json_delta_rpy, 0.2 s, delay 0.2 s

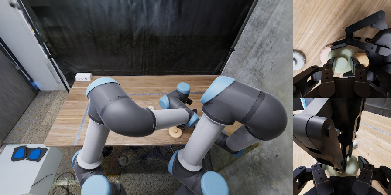R 454 -180 64, 46 79 -41, 87 -50 1, 63. L 456 -180 86, 0 1 -100, -77 -64 -1, 31. Camera -121 44 930, 68 -2 -74, -3 -100 0

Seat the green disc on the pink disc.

{"right": {"position": {"x": 2.5, "y": 4.9, "z": -2.3}, "grip": 0.27}, "left": {"position": {"x": 2.6, "y": 5.0, "z": 0.4}, "grip": 0.36}}
